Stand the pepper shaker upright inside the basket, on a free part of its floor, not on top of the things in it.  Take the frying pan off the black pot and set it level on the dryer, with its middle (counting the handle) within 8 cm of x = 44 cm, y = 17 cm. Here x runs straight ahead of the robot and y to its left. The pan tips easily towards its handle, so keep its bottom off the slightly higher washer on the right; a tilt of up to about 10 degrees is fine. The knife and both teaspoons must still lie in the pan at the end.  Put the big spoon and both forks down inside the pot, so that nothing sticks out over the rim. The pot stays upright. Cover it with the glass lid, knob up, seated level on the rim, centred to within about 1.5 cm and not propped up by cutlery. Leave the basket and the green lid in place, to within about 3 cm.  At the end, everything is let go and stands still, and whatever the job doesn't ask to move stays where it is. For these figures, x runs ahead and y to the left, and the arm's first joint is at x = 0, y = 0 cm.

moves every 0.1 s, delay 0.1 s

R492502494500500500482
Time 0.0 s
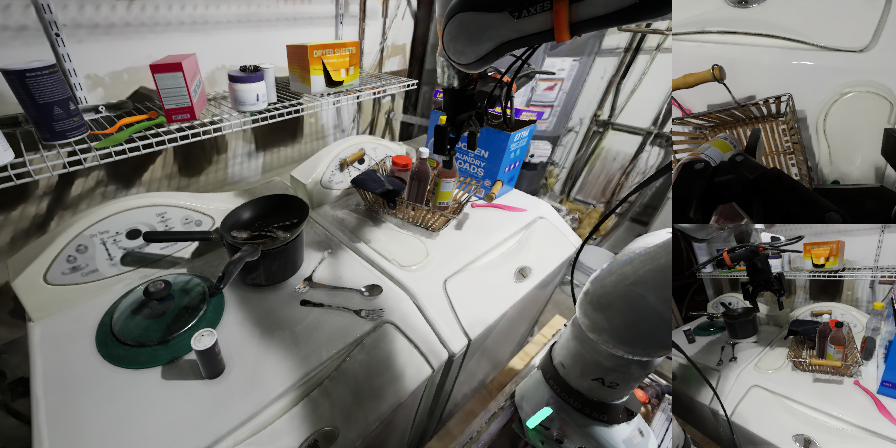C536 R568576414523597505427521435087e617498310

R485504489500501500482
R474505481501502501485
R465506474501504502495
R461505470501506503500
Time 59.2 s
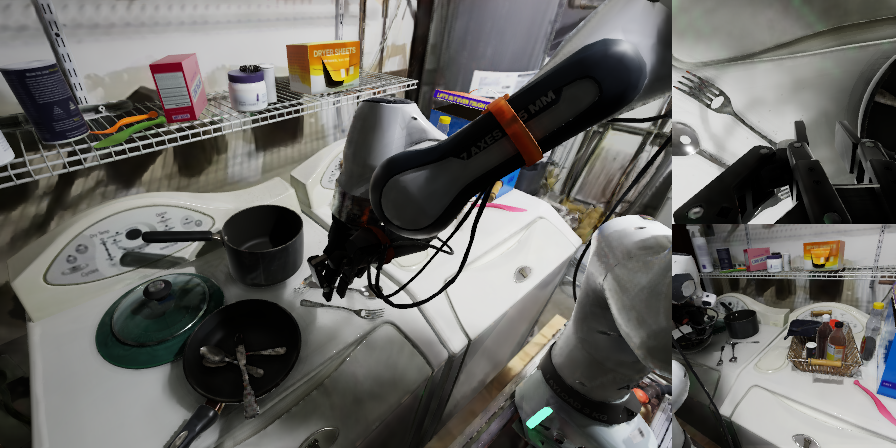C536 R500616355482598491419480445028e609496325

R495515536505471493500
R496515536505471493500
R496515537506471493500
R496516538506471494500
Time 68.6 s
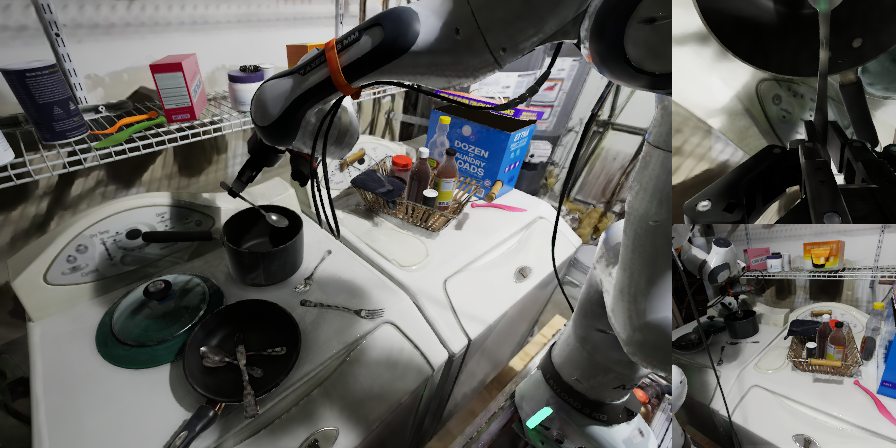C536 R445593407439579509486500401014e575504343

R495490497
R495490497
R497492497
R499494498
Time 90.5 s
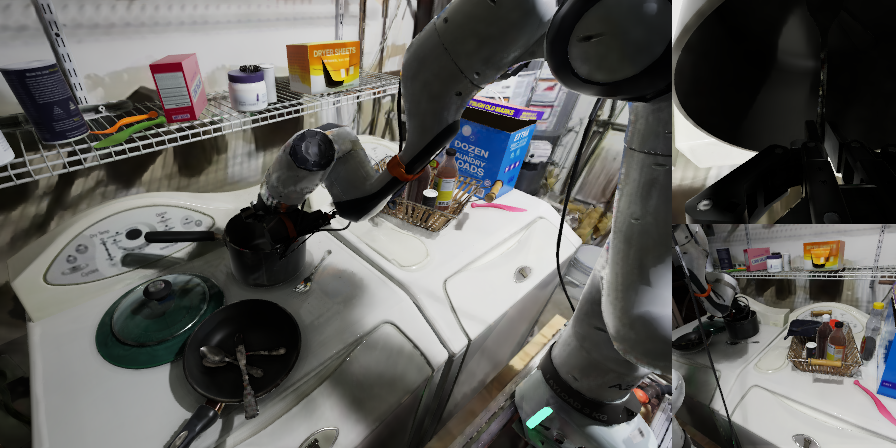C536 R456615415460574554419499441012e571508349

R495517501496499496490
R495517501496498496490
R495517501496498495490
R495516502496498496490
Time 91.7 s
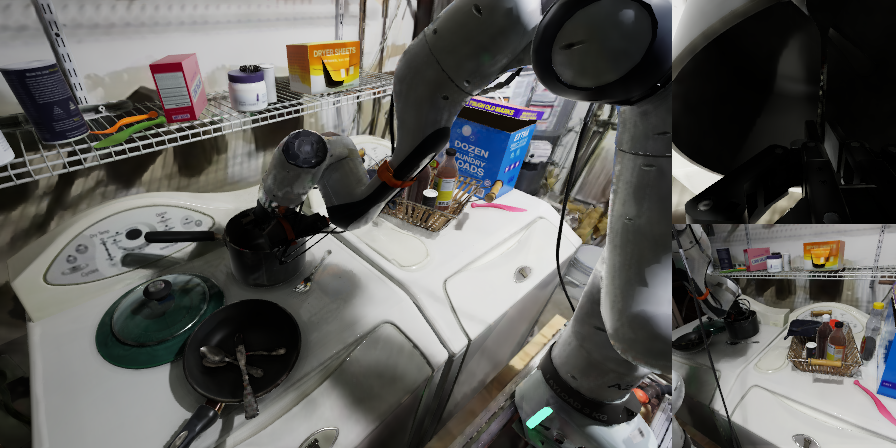C536 R456620414463579549419499441012e569509351

R497503502
hold
hold
R501498499
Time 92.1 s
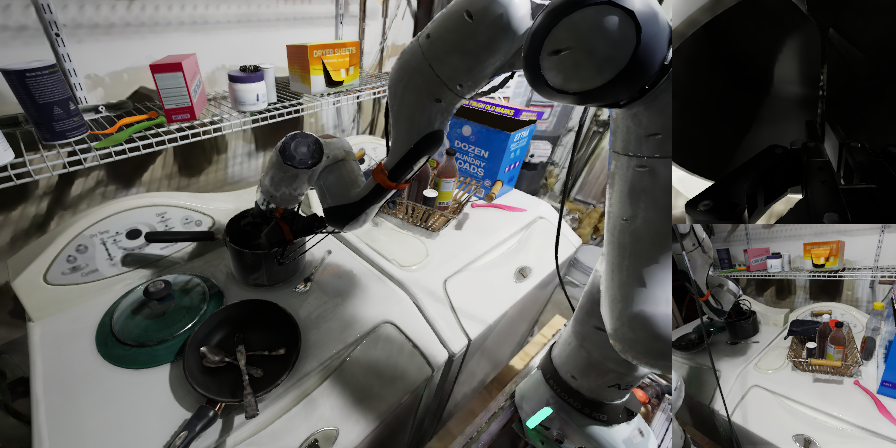C536 R455622415463579549420500440012e567511352

R501498499
R501499499
R502499499
R502499499
R502499499
R502499499
R502499499
R502499499
R502499499
R502499499
R502499499
R502499499
R502499499
R502499499500500500514
R502499499500500499514
R502500499500500499514
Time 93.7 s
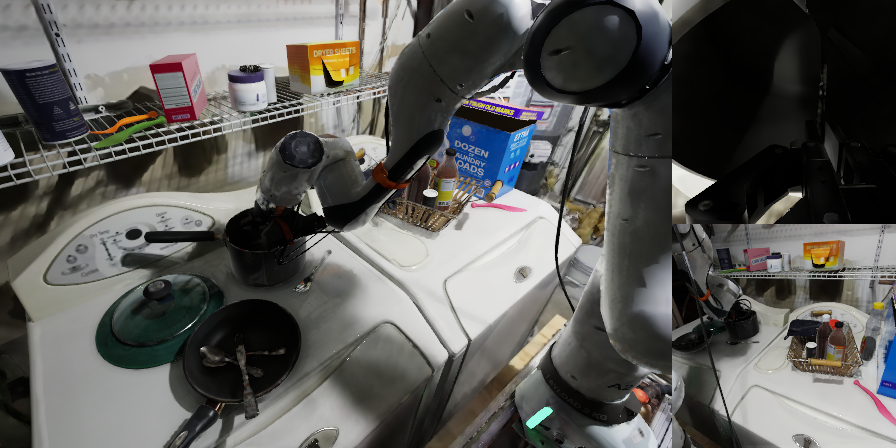C536 R455621415463579549420499440016e567511352

R501500499500500499505
hold
hold
hold
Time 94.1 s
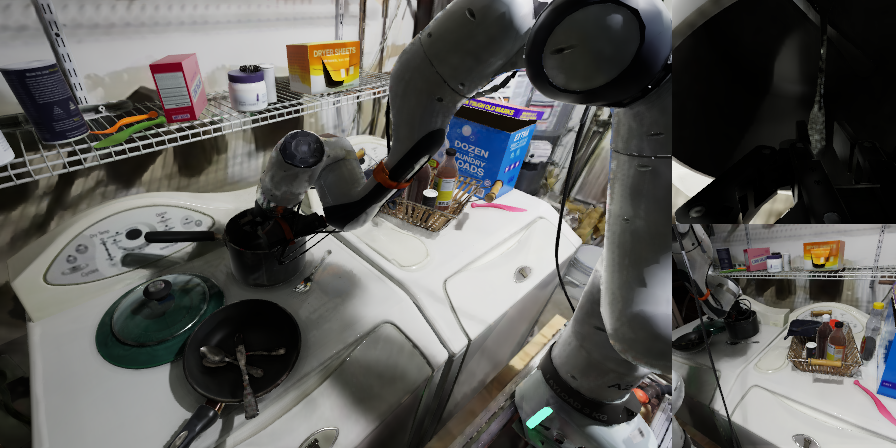C536 R455621414463579548420499440025e568510352

hold
hold
hold
hold
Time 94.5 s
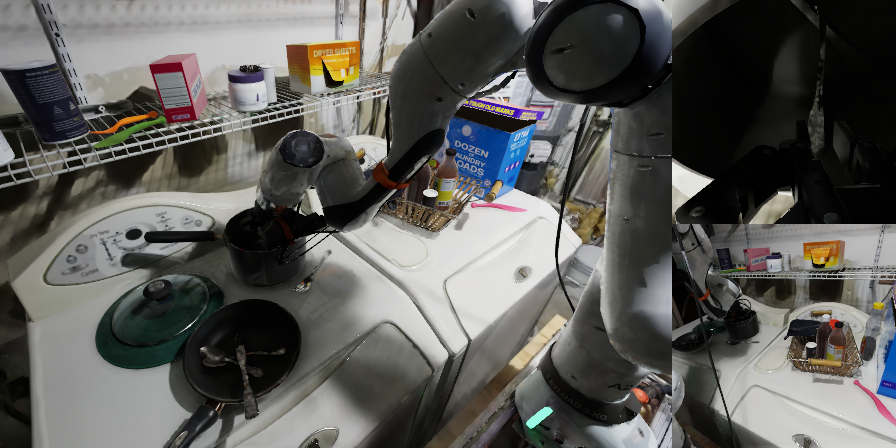C536 R455621414463579548420500440025e568510352

R502492499
R503483497
R509472494499502500500
R516464492498504499500
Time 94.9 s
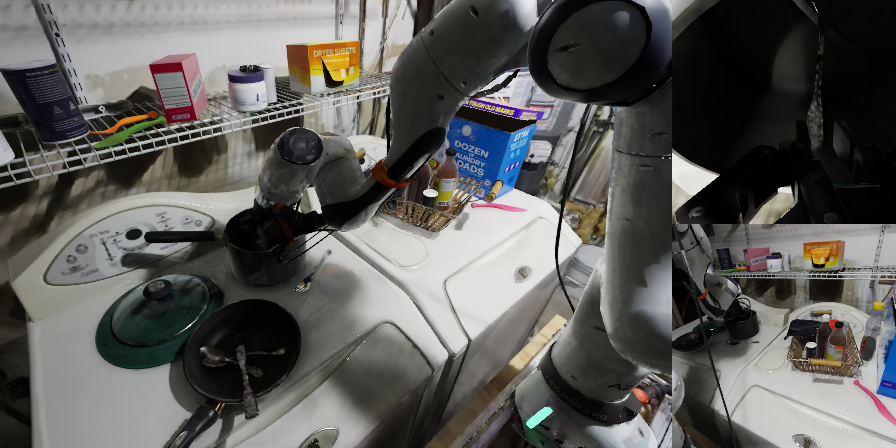C536 R455619414464580548420500440025e569509351

R526464492496508497500
R535466492494511495500
R542473493491514494500
R545479495489516493500
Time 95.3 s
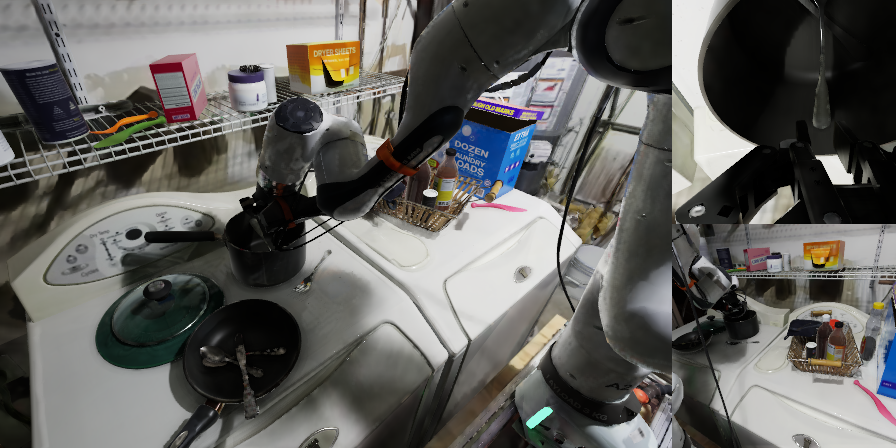C536 R461609412471583547415500448025e576504346

R546485497487518494500
R545488499487519495500
R542492500486519496500
R541494502486519496500
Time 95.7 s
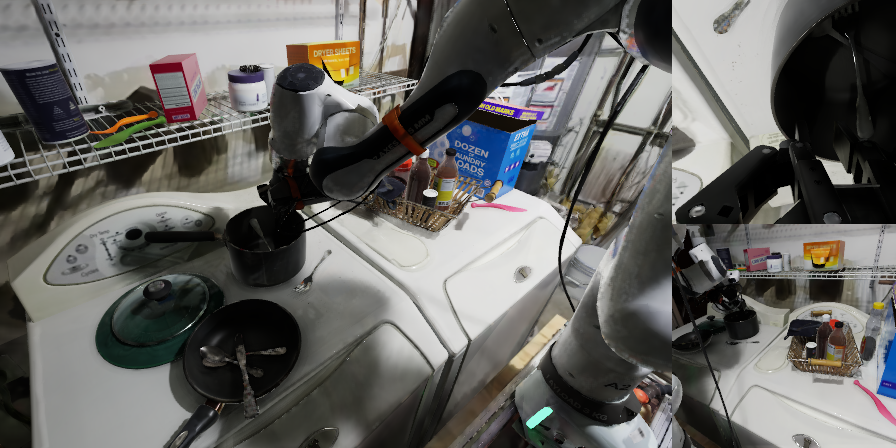C536 R475605410486591538406500465025e583501341

R538496503486520497500
R537498504486520498500
R534502505486520499500
R532505507486520500500
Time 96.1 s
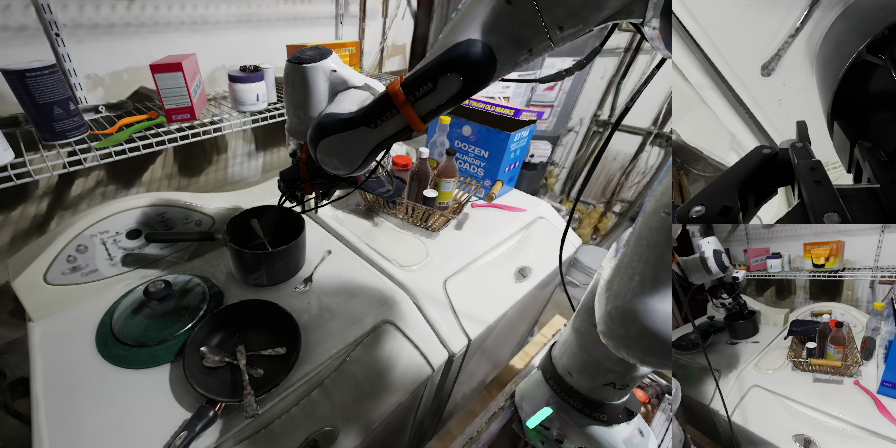C536 R487605409497597524401501485025e587499339

R530511509487521501500
R528517510487521501500
R523523511486522502500
R518528511486522502500
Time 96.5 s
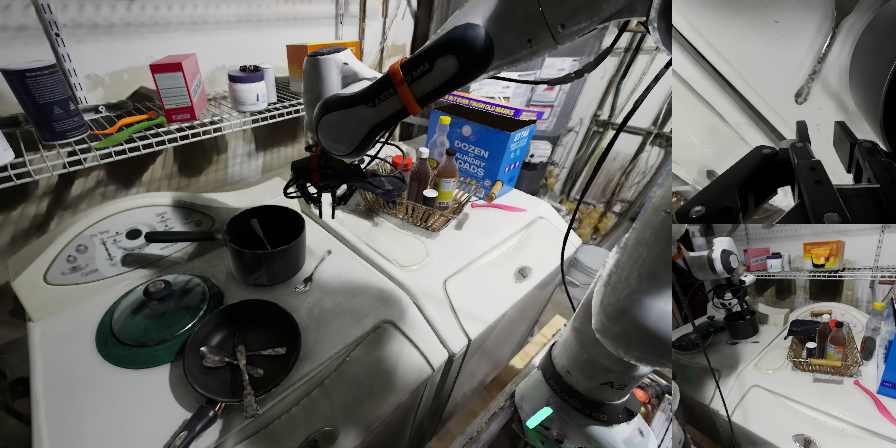C536 R497609409501600509400501504025e588499340

R507533512486523503500
R498536512486523503500
R491536512489520503500
R486532514492517502500
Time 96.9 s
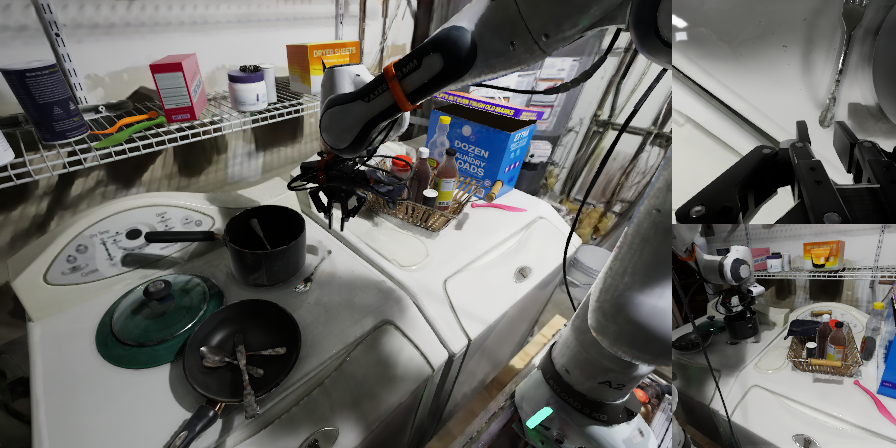C536 R502618408498600492403500523025e586500344

R483526516495514502500
R482521518497513502500
R484515519499510502500
R486513520501508502500
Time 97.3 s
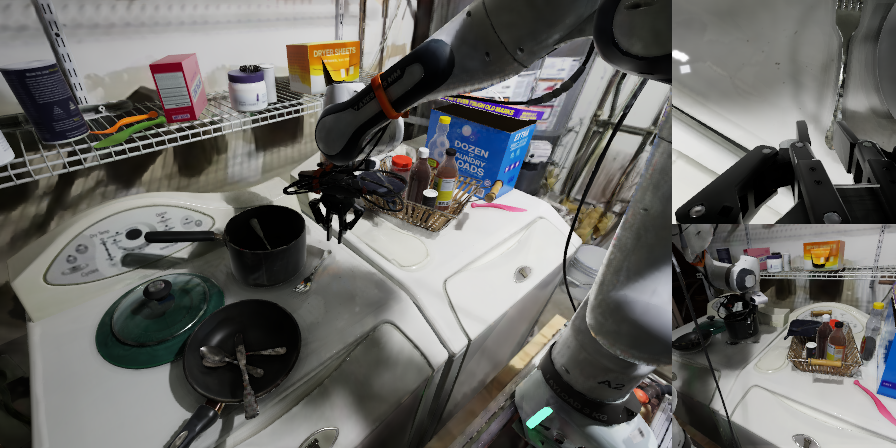C536 R501625407496599484406502533025e583503349

R488512519502507501500
R489512519502507501500
R489513518502506501500
R489513518502506501500
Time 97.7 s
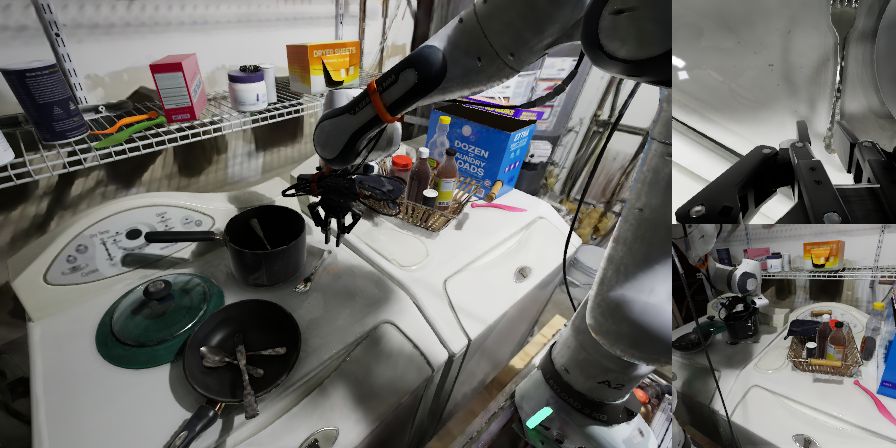C536 R500628408495598483406502535025e581504350

R490513518502506501500
R490510518502506501500
R490508518502505501500
R491505518502505501500
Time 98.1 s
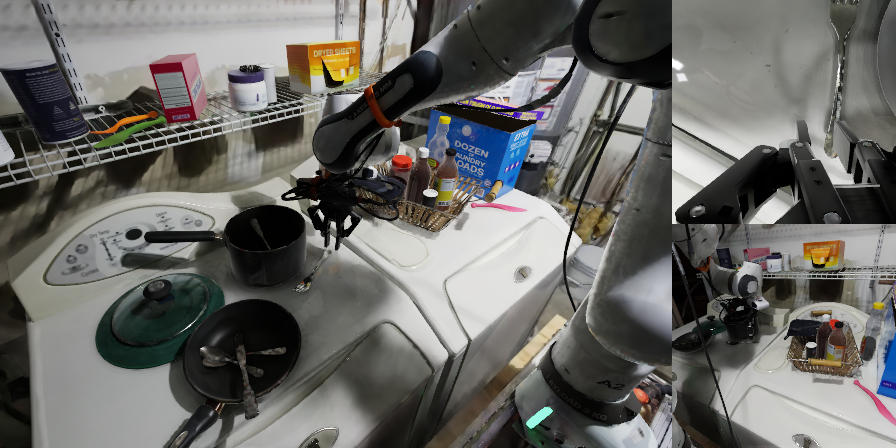C536 R499630408495598482407502536025e580504352

R491504518502505501500
R491504518503505501500
R491504518503505501500
R493504515502504500500
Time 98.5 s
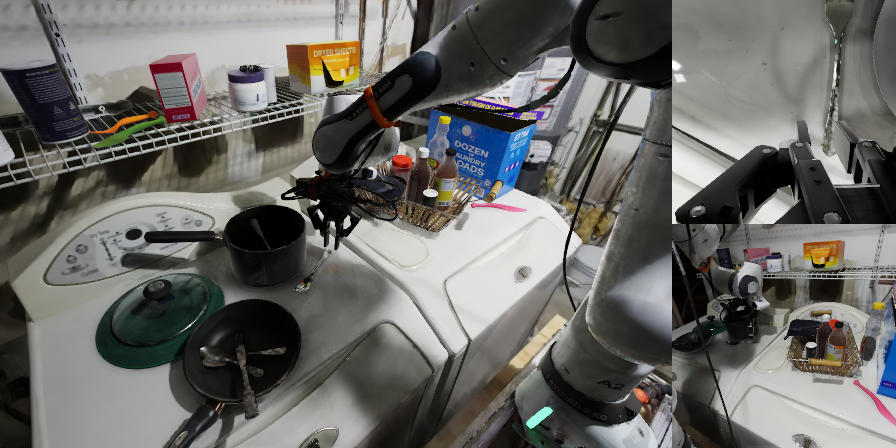C536 R499630409494598483407501537025e580505352

R495504511
R498503507
R500501503
hold
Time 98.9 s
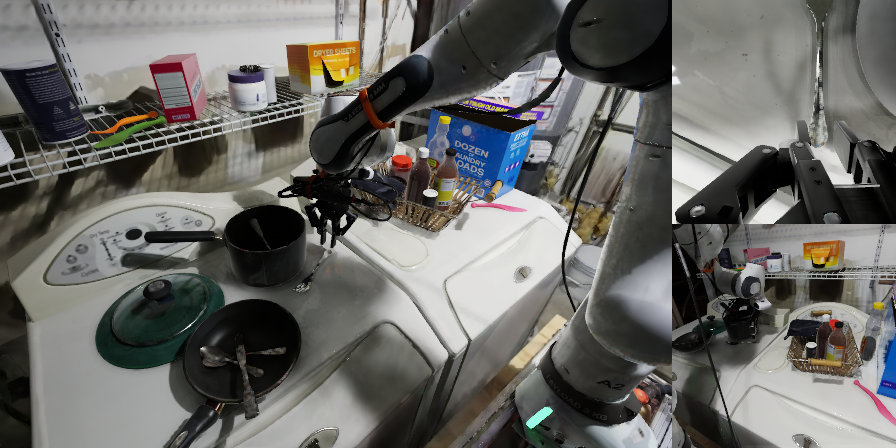C536 R497632412493598484408500540025e578506354

R502498500
R502498499
R502498499
R502498498
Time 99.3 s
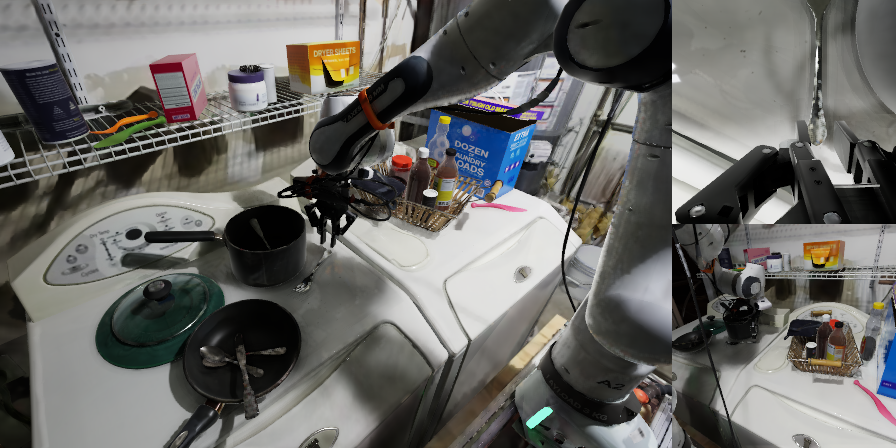C536 R497632413494599484408500540025e578506354

R501498498
R501498498
R501498498
R501498498
R502498498
R502499498
R502499499
R502500498
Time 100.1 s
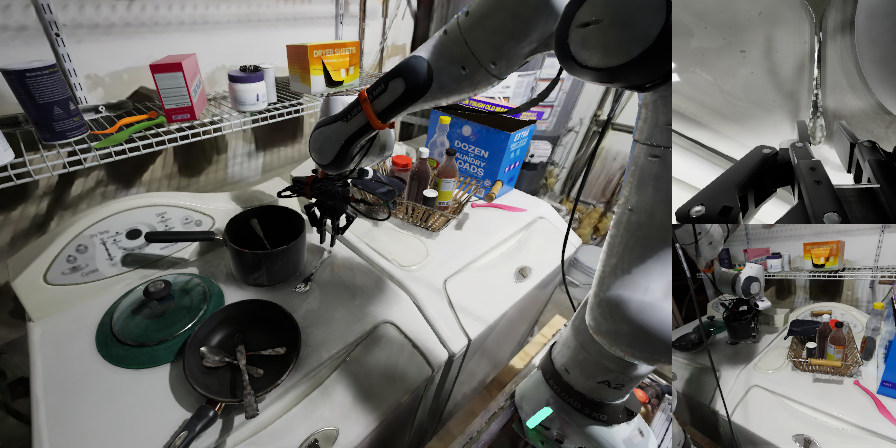C536 R496631413494599485408500540025e578506354

R503500498
R503500498
R501506499
R499511500500498500500
R497515500
R495517502
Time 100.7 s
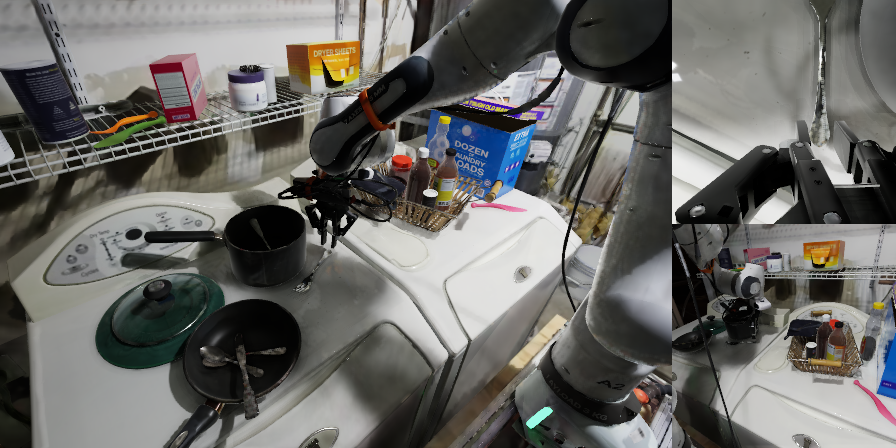C536 R497632412494599484408501539025e578506354

R494516503
R494517505
R494517505
R494515505
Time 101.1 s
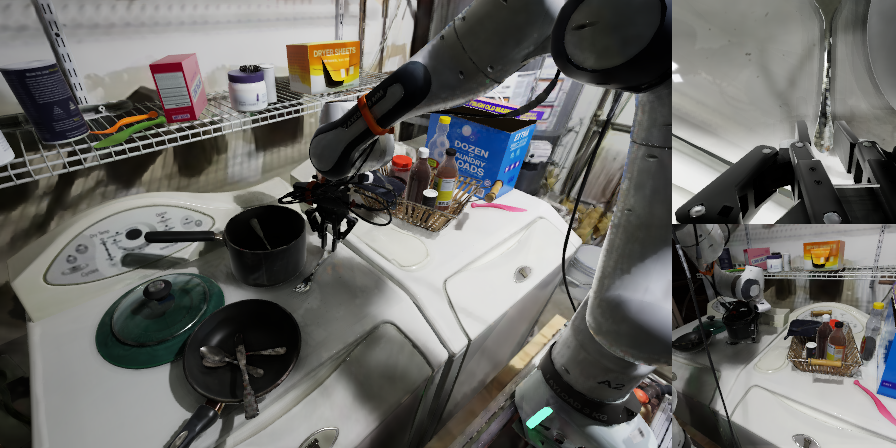C536 R497635411495599484408501539025e577507355

R494516505
R494516505
R494514504
R494512504
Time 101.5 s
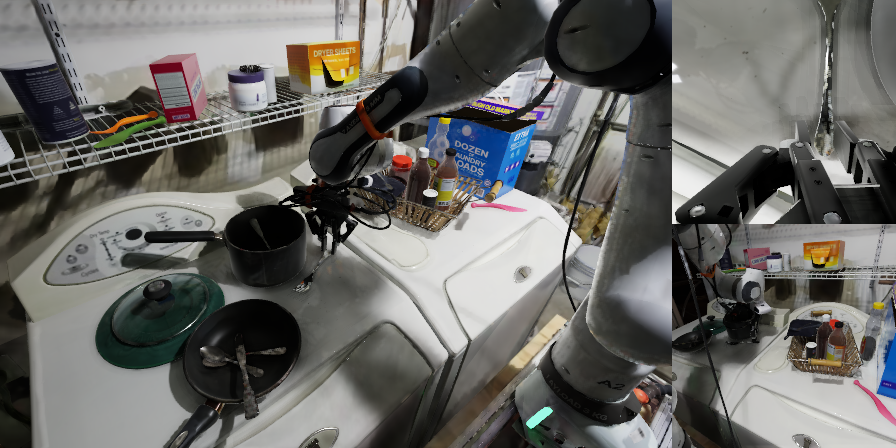C536 R497637411495599484408502539025e576508356

R494510504
R495508504
R495508504
R495507504
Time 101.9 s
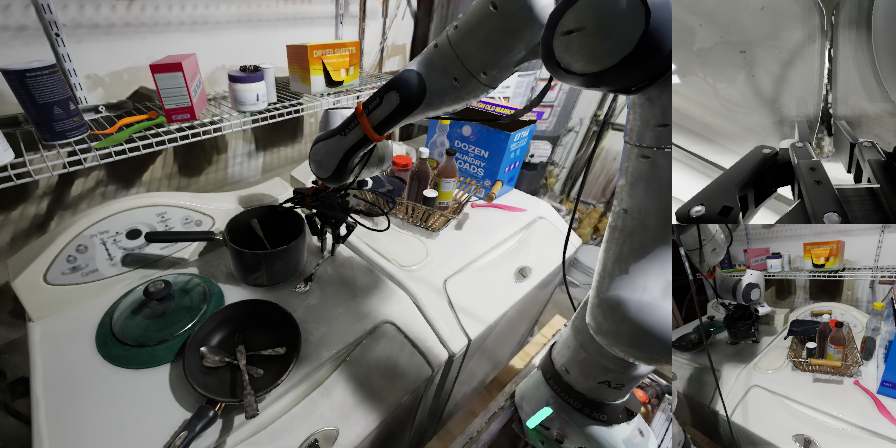C536 R497638412495599485408501539025e576508356

R496505503
R497503502
R497500502
R497498501
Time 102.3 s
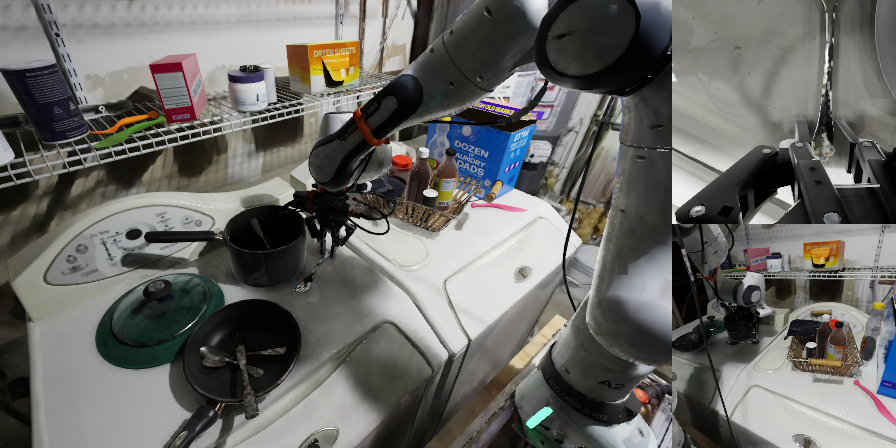C536 R497640412494599485408500538025e575509357

R497498501
R498498500
hold
hold
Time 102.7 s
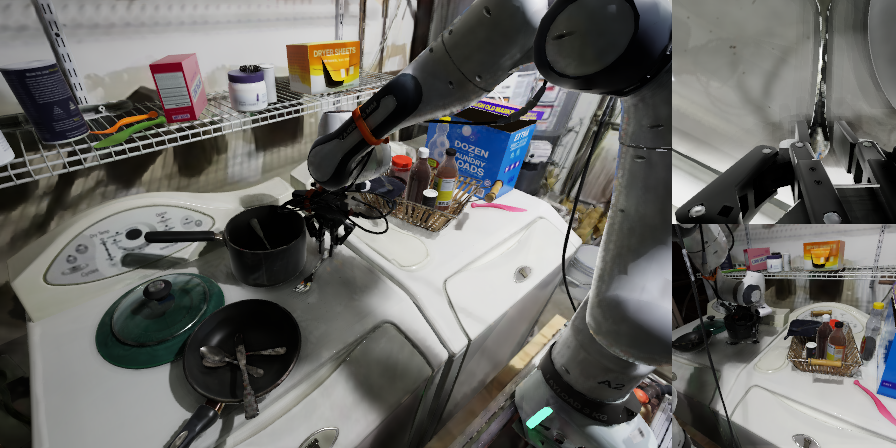C536 R496640413494599485407500538025e575509357

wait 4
R501502499
R501504499
R501504499
R500503500
R500501500
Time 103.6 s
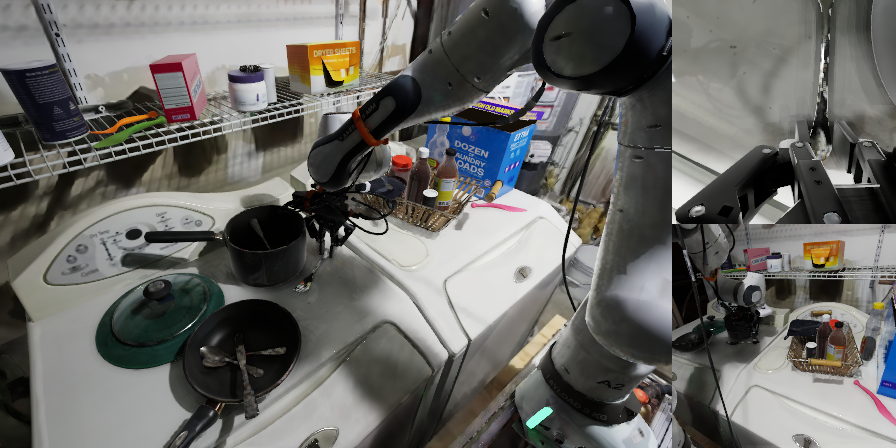C536 R496640412494599485407500538025e575509358

hold
hold
R500501500500499500474
R500501500500499500474
R500501500500499500478
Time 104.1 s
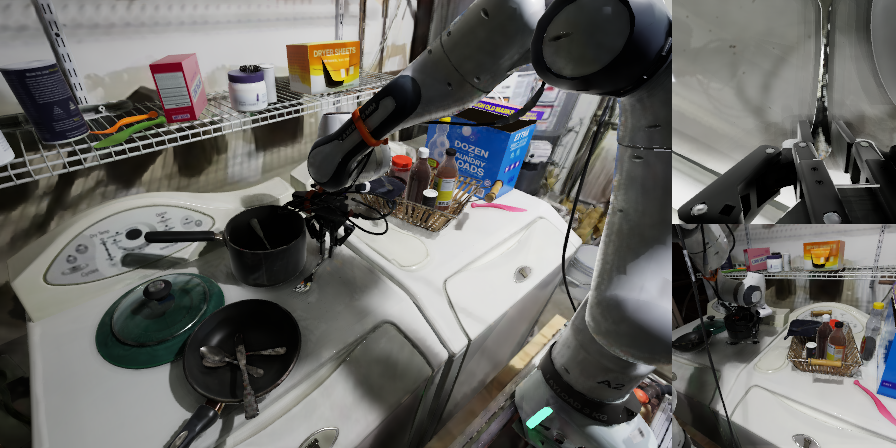C536 R496640413494599485407500538019e574509358

R500501500500500500483
R500501500500500500483
R500501500500500500483
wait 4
R501491500
R501482500
R503468503501500499490
R505455505503499499490
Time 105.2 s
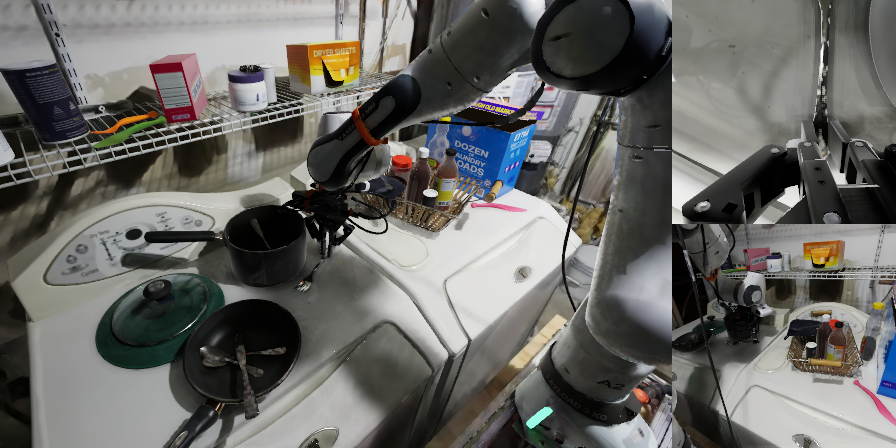C536 R496640413494599485407500538016e575509358

R510447509506499498490
R514443511508500497490
R518444513510501496490
R521447515511501495490
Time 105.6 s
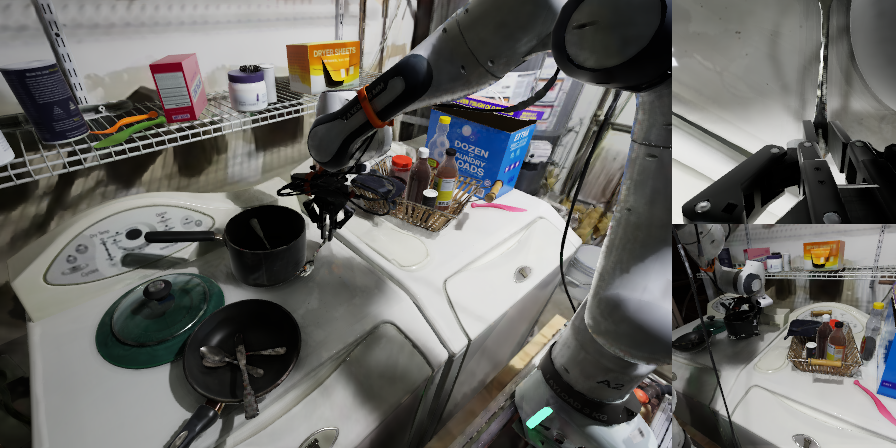C536 R496628417495599489406500535016e578506354

R521448516512502495490
R520449516513502495490
R516449515514502495490
R511448514514502494490
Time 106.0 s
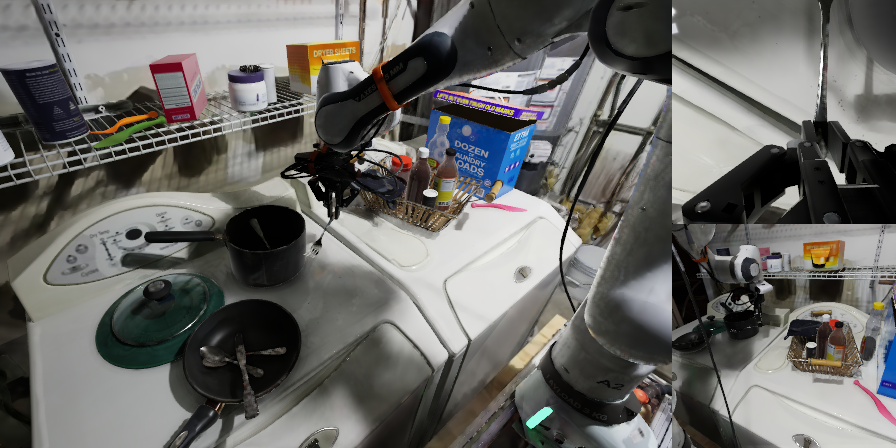C536 R500615422500600501406500534016e583503349

R504447511514502495490
R496447508514502495490
R487448503514501495490
R482450500514501495490
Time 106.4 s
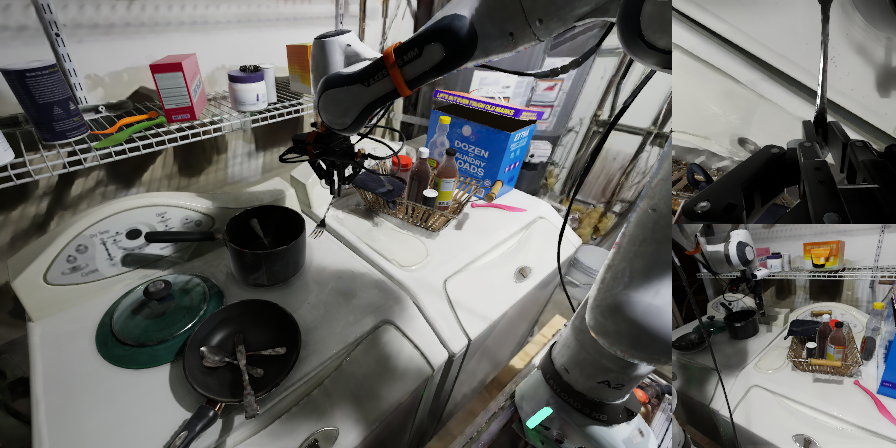C536 R501602428505599514405500533016e586501345

R476454498514502496490
R472457498514502496490
R468461498514502496490
R463466498513501496490
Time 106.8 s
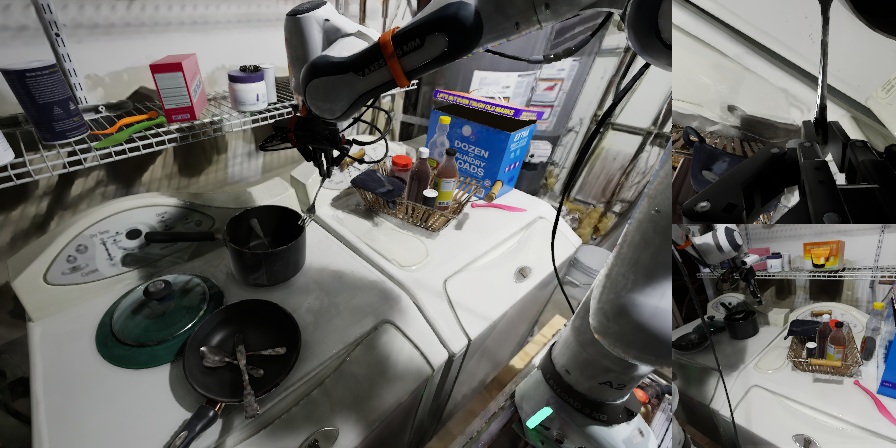C536 R494589428510596528405500532016e585501343

R458474498513501496490
R454481498513502496490
R451488498513502496490
R449492497513502497490
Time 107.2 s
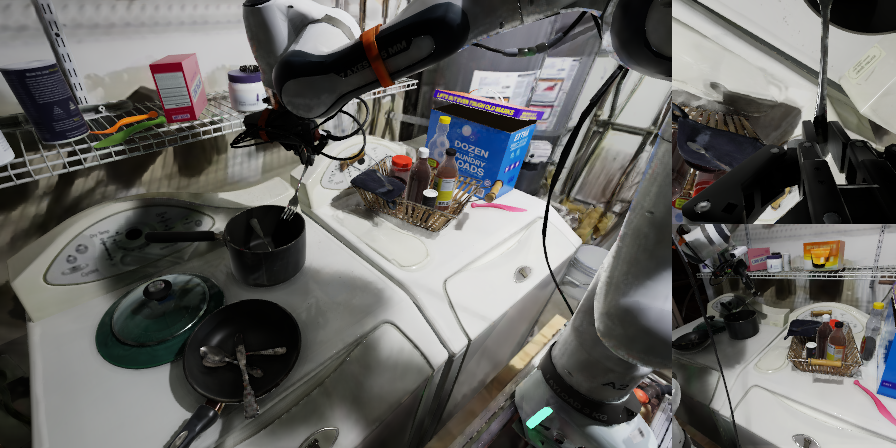C536 R483582426514591540405501530016e579503345

R454503497511501497490
R460512498510502498490
R473524498507502499490
R483532497505502500490
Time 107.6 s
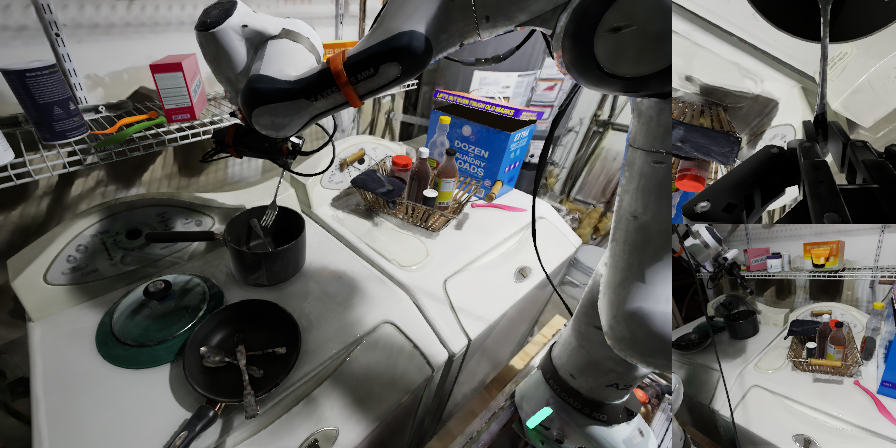C536 R471585425517586549405501530016e570508348

R489536495503502501490
R490537493502501502490
R492539491502500503490
R494539490503500503490
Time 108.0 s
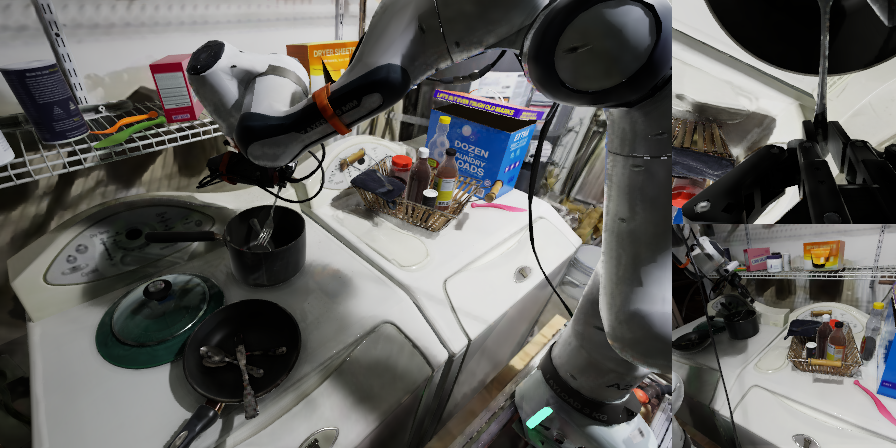C536 R468597425519585549405503532016e565511351

R495527491503500502490
R496523491502500503490
R495520491502499503490
R496518492501499503490
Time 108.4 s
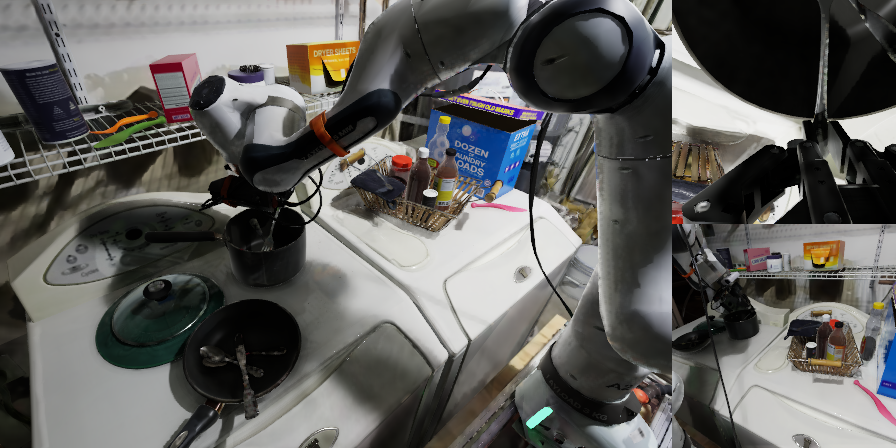C536 R467608423519585549405503532016e562514352

R497513493502499503490
R497511494500500504490
R497509494499500504490
R498508495498500504490
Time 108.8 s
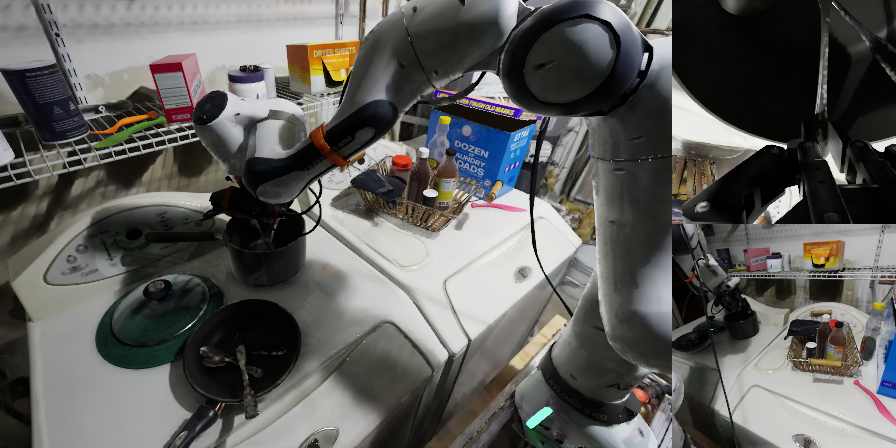C536 R467614422519585549405503531016e561515353

R498507495498500504490
R499508494497500504490
R500511494495501504490
R500513494494501504490
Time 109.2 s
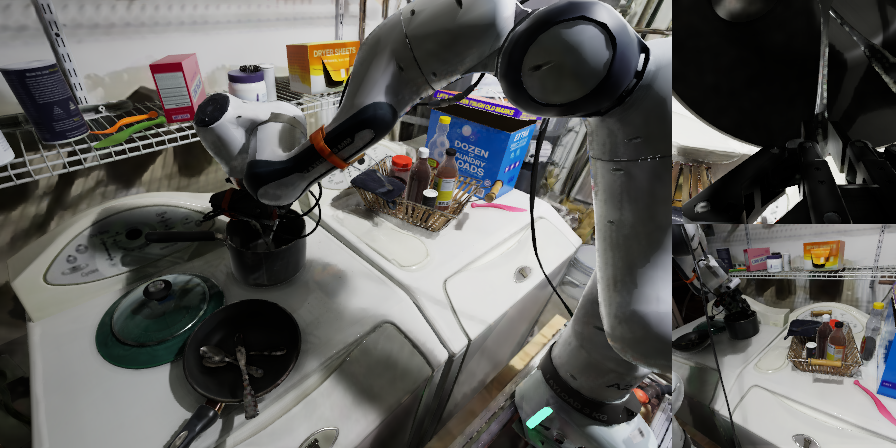C536 R466615422517586548405502531016e561515354

R501515494494500504490
R502513495495500503490
R502512495496499502490
R502509495497499502490
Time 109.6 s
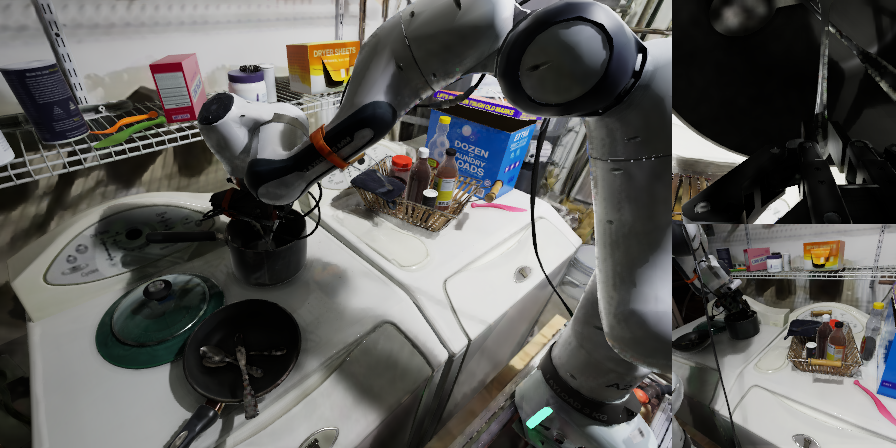C536 R466617421516588545405501532016e561516354

R500503495498499502490
R500499495498499502490
R500497495
R500497495
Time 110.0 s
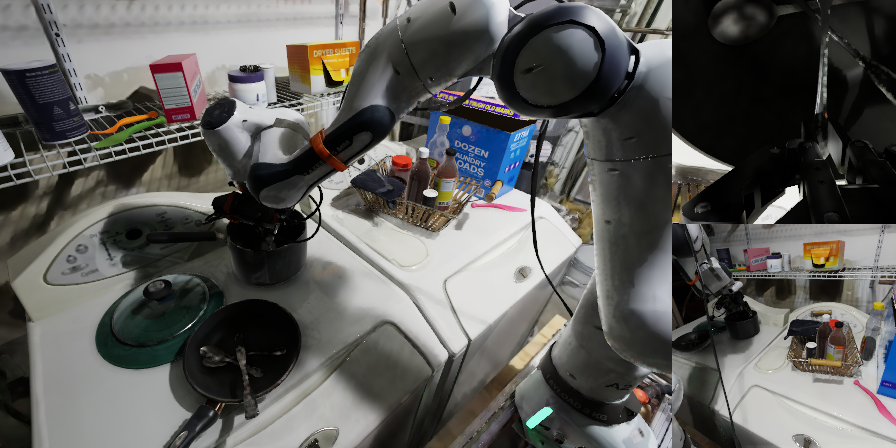C536 R466620422516589544405501532016e561516355

R501497495
R502496496
R503496497
R503497498
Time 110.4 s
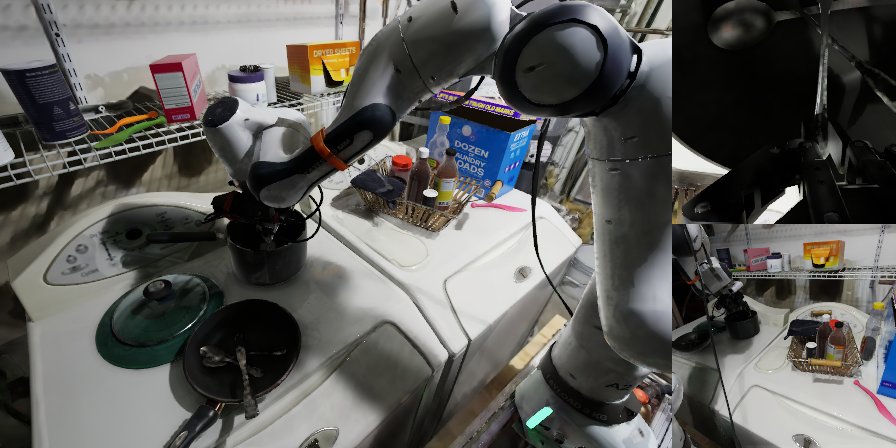C536 R466620421514589542405500532016e561516355

R502498499
hold
hold
hold
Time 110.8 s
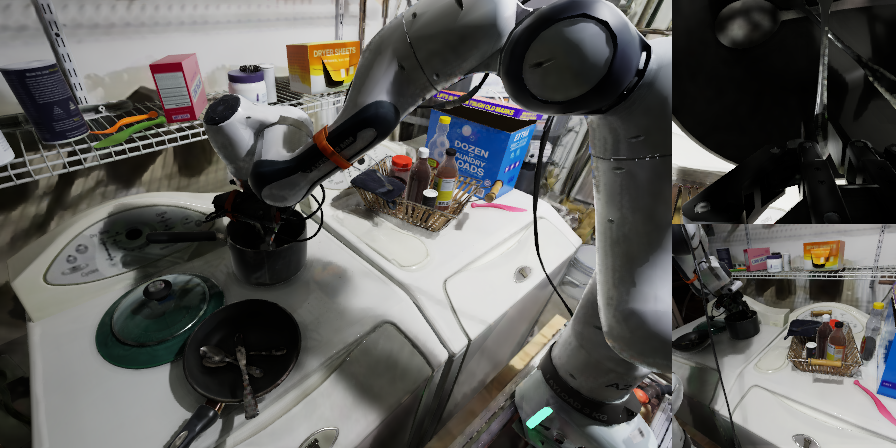C536 R466619420514589543405500531016e562515354

hold
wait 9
R498501500500500500514
R498501500500500500510
R499501500500500500510
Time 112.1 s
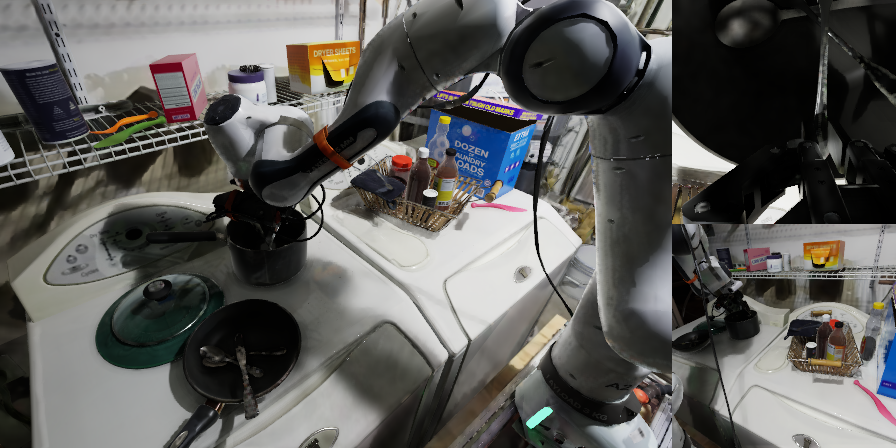C536 R467619420514589543405500531019e562515354

hold
hold
hold
hold
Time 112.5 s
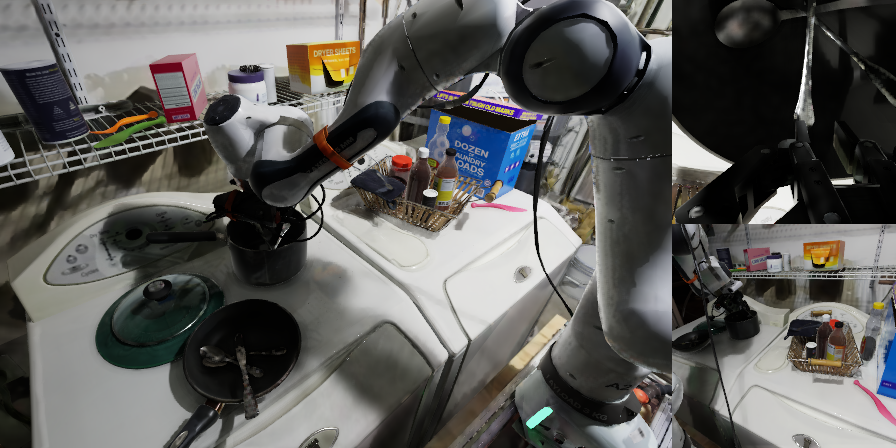C536 R466619420514589543405500531026e562515354

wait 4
R498491498
R498481497
R494469491500499500500
R493460485499497500500
R489460476498494499500
R485463469497492499500
